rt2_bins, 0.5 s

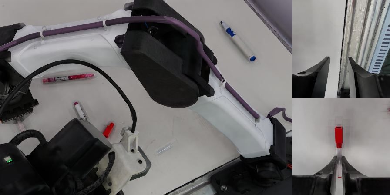R 319 90 42, 41 12 -90, 4 -99 -11, 8. L 59 30 78, -3 -37 -93, -99 -9 7, 34. Camera -116 13 703, 46 -23 -86, -45 -89 0

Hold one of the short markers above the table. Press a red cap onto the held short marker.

0 127 128 128 127 128 128 255 128 127 129 127 127 127 152
